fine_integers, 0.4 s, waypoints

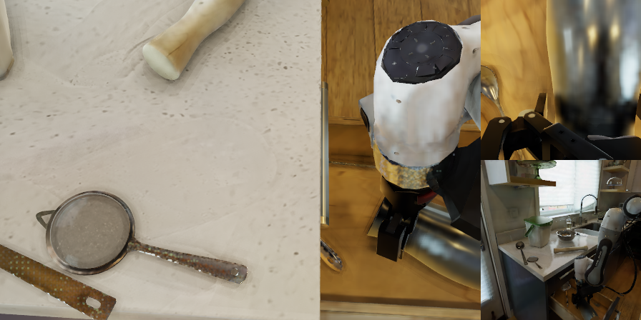R 440 137 -274, -19 9 -98, 43 90 0, 88. Camera 655 459 525, 1 -45 -89, -100 -5 1
44009,13674,-27364,-6496,-28566,-718,8840

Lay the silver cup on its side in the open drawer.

43620,13708,-20307,-6469,-28613,-712,8840
